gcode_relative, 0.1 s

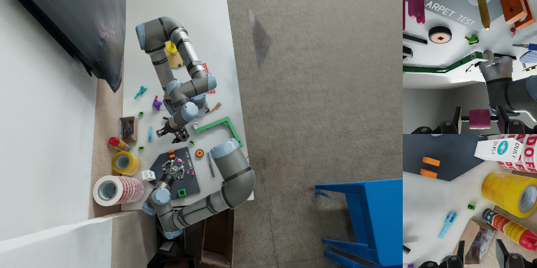R 283 -125 306, 53 -13 -84, 84 17 51, 39. L 261 32 196, -71 -57 -41, 57 -81 12, 44. Camera 219 244 1429, -11 -24 -96, -91 42 0

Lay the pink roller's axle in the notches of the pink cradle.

T1 G91 G1 X0.2 Y6.0 Z-1.8 A-0.3 B-0.5 C0.7 S39.9
T2 G91 G1 X2.8 Y-0.1 Z0.0 A0.3 B0.8 C0.5 S3.6
